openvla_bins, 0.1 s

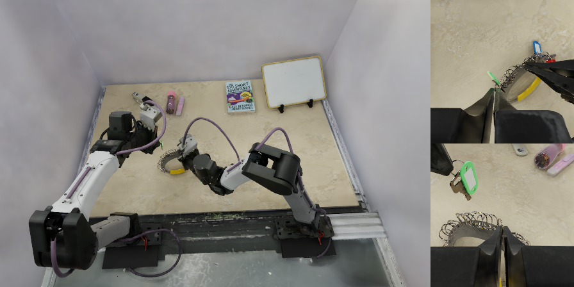R -141 29 902, -65 -58 49, 76 -57 33, 2. L -217 -4 850, 42 -21 89, 86 39 -32, 2. Camera 879, -1 -52 -86

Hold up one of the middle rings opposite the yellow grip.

128 128 128 128 128 128 0 127 127 126 132 129 130 0
